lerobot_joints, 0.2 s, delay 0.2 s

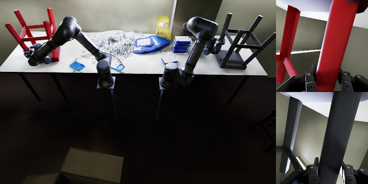R joints -129 -116 -105 -137 -84 -19, 478 -899 948, 71 -71 0, 67 67 -31, 46. L joints 3 -125 -90 -143 -57 -20, 246 1103 944, 50 87 0, -82 48 -32, 46. Camera -1137 -13 1956, 65 0 -76, 1 -100 1
{"right_j1.pos": -129.0, "right_j2.pos": -115.9, "right_j3.pos": -105.4, "right_j4.pos": -137.1, "right_j5.pos": -83.6, "right_j6.pos": -18.5, "right_grip.pos": 52, "left_j1.pos": 2.5, "left_j2.pos": -124.9, "left_j3.pos": -90.2, "left_j4.pos": -143.0, "left_j5.pos": -57.3, "left_j6.pos": -19.6, "left_grip.pos": 53}

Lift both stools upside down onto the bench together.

{"right_j1.pos": -129.0, "right_j2.pos": -117.2, "right_j3.pos": -106.1, "right_j4.pos": -135.3, "right_j5.pos": -83.5, "right_j6.pos": -18.4, "right_grip.pos": 6, "left_j1.pos": 2.5, "left_j2.pos": -126.1, "left_j3.pos": -90.9, "left_j4.pos": -141.2, "left_j5.pos": -57.3, "left_j6.pos": -19.4, "left_grip.pos": 7}
